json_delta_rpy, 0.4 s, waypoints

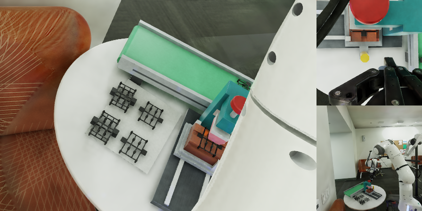R 361 -447 163, 20 12 -97, 78 -62 9, 0. Camera 0 197 702, 52 -50 -69, -30 -86 40

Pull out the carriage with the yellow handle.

{"arm": {"position": {"x": 6.1, "y": -5.6, "z": -46.6}, "rotation": {"roll": -0.4, "pitch": -0.7, "yaw": 0.2}, "grip": 0.00}}
